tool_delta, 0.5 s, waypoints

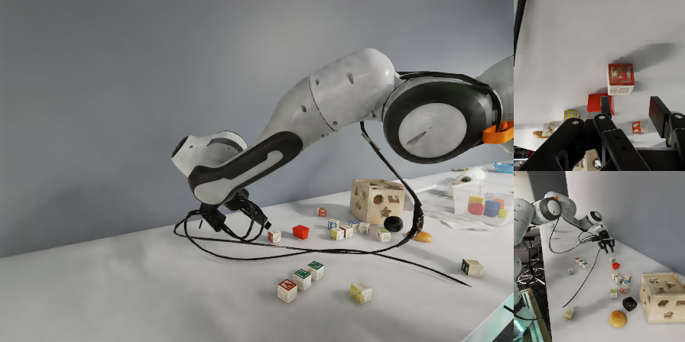R 22 302 724, 61 71 36, -51 0 86, 42. Camera 372, 0 19 98, 100 -1 0

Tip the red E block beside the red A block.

R499497502500500500501
